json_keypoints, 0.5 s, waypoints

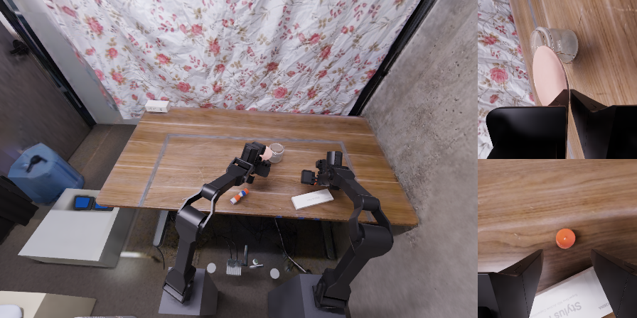R 452 -303 64, 48 -5 -87, -11 -99 0, 49. L 516 -13 123, 74 -37 -56, -50 25 -83, 1. Camera -61 68 856, 62 1 -79, 4 -100 3
{"right": {"points": [394.5, -296.4, 169.2, 456.3, -268.6, 64.3, 448.6, -337.3, 64.3]}, "left": {"points": [427.2, 31.5, 190.0, 511.0, -10.9, 114.5, 521.5, -16.1, 132.0]}}

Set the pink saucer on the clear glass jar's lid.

{"right": {"points": [394.6, -296.2, 169.3, 456.6, -267.9, 64.5, 448.7, -337.8, 64.6]}, "left": {"points": [497.3, -44.7, 175.7, 579.2, -92.0, 101.2, 588.8, -97.5, 117.9]}}
